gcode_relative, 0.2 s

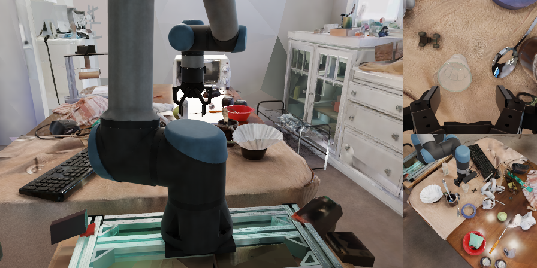R 503 -37 129, -7 2 -100, -13 -99 -1, 63. Camera -559 56 440, 93 -11 -34, -12 -99 0

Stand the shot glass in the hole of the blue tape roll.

G91 G1 X-0.9 Y11.9 Z-5.3 A-0.5 B-2.2 C0.8 S71.6
